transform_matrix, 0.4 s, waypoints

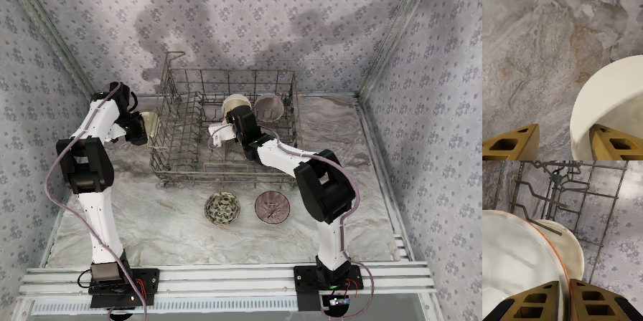R 506 -25 159, 87 29 -41, 34 25 91, 7. L 495 311 64, 19 -14 -97, 95 28 14, 34. Camera -119 -48 902, 51 0 -86, -2 -100 -1
right matrix: -0.367 0.340 0.866 0.506 0.923 0.252 0.292 -0.025 -0.119 0.906 -0.406 0.159; gripper: 0.007
left matrix: -0.255 0.948 0.188 0.495 0.948 0.284 -0.144 0.311 -0.190 0.141 -0.972 0.064; gripper: 0.034

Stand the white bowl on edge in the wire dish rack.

right matrix: -0.383 0.365 0.849 0.512 0.920 0.232 0.315 -0.021 -0.082 0.902 -0.424 0.149; gripper: 0.000
left matrix: -0.247 0.944 0.219 0.505 0.947 0.283 -0.153 0.305 -0.207 0.170 -0.964 0.058
